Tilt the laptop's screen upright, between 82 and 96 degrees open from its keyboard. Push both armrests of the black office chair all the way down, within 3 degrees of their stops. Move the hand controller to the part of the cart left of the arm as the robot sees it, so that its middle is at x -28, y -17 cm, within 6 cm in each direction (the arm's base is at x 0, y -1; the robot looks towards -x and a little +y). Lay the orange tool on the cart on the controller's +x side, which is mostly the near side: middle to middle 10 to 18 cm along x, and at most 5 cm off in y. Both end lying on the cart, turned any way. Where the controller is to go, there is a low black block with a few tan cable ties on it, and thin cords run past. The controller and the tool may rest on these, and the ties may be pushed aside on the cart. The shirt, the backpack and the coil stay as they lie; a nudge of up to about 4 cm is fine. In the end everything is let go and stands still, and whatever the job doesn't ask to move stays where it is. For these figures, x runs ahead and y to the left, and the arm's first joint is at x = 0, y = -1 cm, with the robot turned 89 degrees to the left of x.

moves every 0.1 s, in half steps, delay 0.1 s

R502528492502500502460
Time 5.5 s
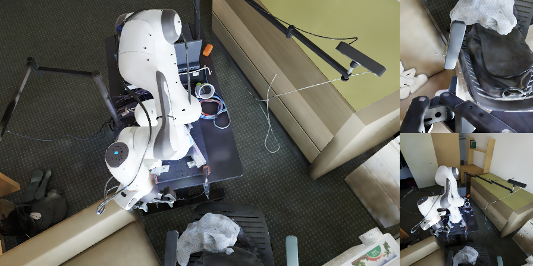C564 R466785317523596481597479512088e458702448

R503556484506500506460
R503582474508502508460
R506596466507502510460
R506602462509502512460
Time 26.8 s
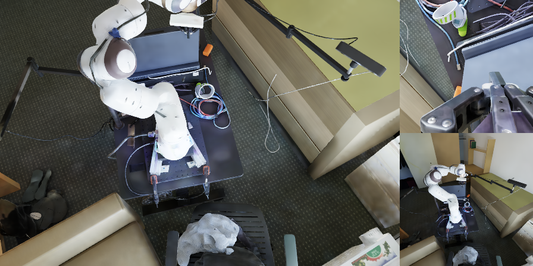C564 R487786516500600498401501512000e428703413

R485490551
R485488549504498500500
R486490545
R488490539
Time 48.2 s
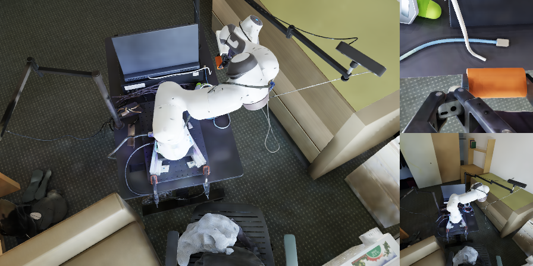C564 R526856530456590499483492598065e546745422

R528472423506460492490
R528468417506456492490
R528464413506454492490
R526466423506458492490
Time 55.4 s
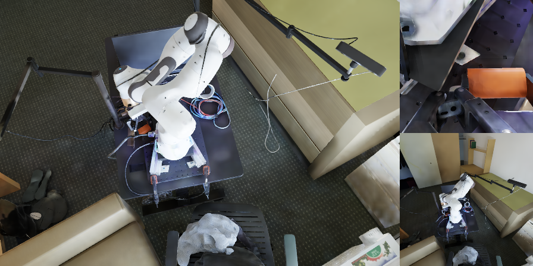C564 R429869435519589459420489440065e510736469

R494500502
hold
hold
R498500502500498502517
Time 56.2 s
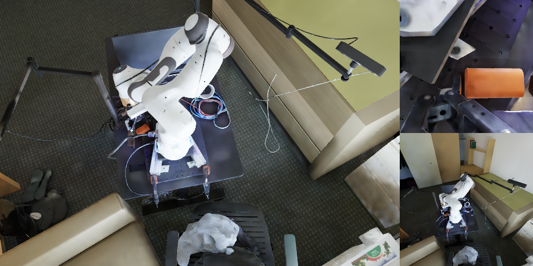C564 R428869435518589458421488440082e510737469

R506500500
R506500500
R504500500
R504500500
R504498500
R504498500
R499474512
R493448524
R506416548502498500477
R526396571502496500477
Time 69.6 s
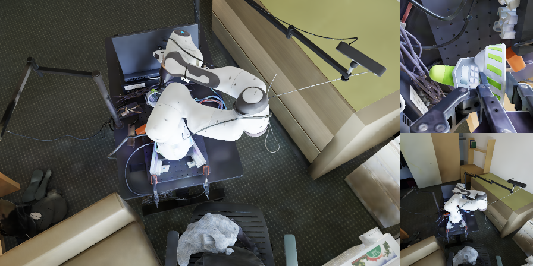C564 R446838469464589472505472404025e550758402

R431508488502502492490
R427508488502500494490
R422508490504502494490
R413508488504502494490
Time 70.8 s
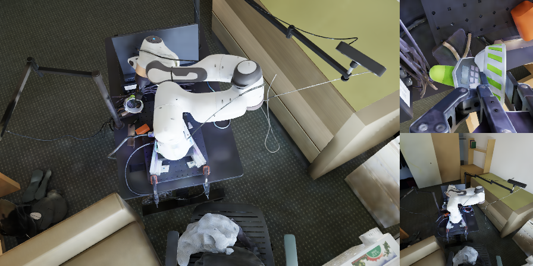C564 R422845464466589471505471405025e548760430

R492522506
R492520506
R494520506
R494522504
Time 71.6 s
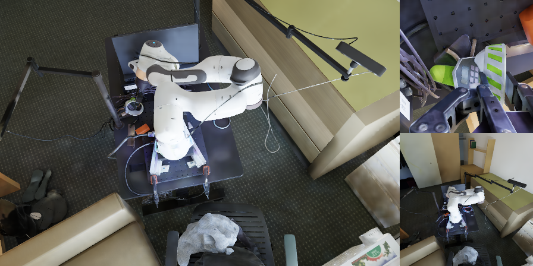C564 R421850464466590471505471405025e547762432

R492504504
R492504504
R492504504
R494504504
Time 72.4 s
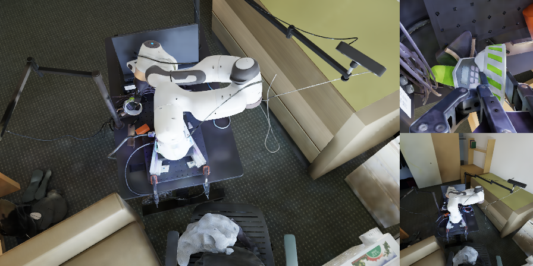C564 R420850465467590473504472404025e547762434

R504502500
R504502500500500500533
R504502500500500500533
R504502500500500500532
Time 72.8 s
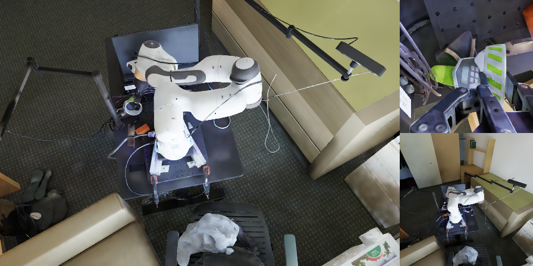C564 R420850465467590473504473404040e547762434

R504500500498500500522
R502498500498500500513
hold
hold
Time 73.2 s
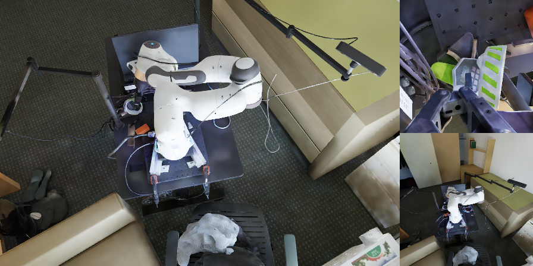C564 R420850465467590473504473404058e547763434

R502498498
R502498496
R502498496
hold
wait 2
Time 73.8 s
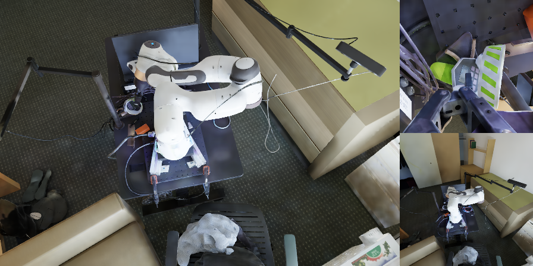C564 R420850465467590472504472404058e547762433

R516468505
R530436508
R541410512
R550400511
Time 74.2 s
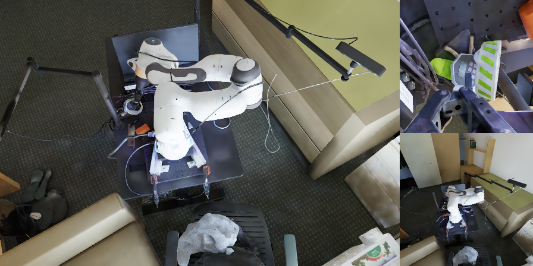C564 R422843467466590471504471404058e548761430

R538430502
R524462495
R510488491
R503496490
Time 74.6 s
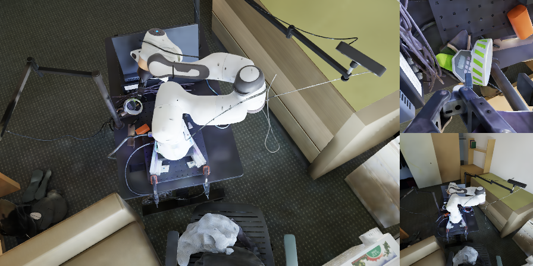C564 R427835468467590473503472404058e549758423

R500496494
R502496496
R500496498
R498496498
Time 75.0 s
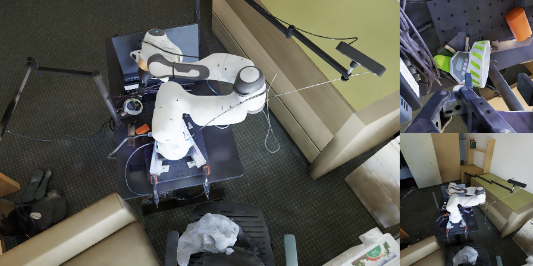C564 R427835467467590472504472404058e549758422

hold
hold
hold
hold
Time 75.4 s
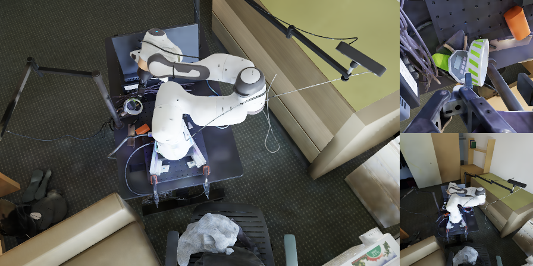C564 R426834467467590472505472404058e549759422

hold
R504502502
R504502502
R502502502
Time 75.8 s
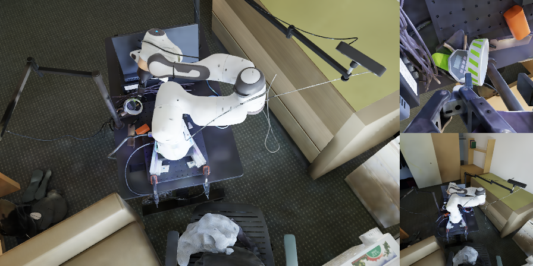C564 R427834467467590472505472404058e549760422

hold
hold
hold
hold
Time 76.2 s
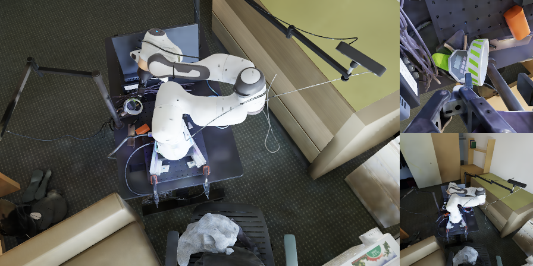C564 R427834467467590472504472404058e549760422

hold
hold
hold
hold
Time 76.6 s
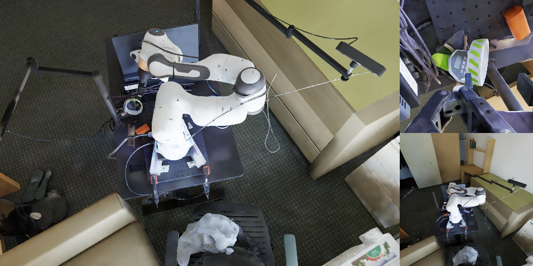C564 R427834467467590472504472404058e549760422

done
